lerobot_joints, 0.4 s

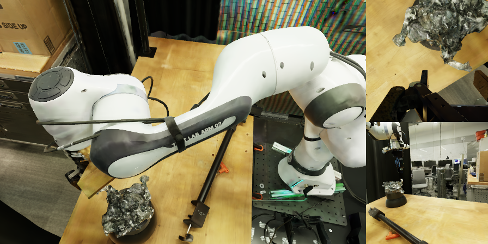R joints 31 24 -4 -75 1 101 58, 612 320 249, 2 1 -100, 53 85 2, 61. Camera 352 514 852, 14 -56 -82, -97 -24 0
{"j1.pos": 30.5, "j2.pos": 23.9, "j3.pos": -3.7, "j4.pos": -75.4, "j5.pos": 1.3, "j6.pos": 100.8, "j7.pos": 58.3, "grip.pos": 75}

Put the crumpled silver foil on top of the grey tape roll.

{"j1.pos": 30.2, "j2.pos": 24.0, "j3.pos": -3.6, "j4.pos": -74.8, "j5.pos": 1.5, "j6.pos": 99.3, "j7.pos": 56.5, "grip.pos": 75}
